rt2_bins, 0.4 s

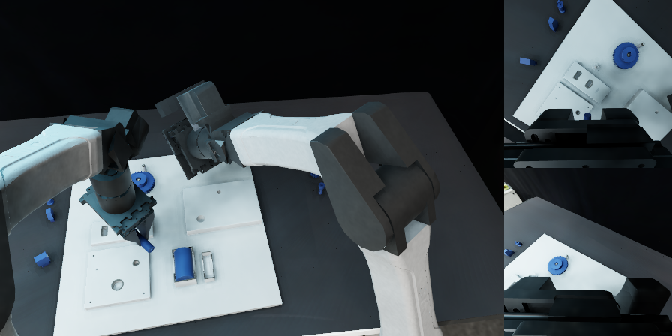R 446 29 76, 65 37 -67, 51 -86 2, 44. L 290 135 72, 16 10 -98, 64 -77 2, 12. Camera -115 0 707, 64 -10 -76, -15 -99 0

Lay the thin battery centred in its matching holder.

0 118 46 124 131 123 90 106 103 70 126 129 119 47 255
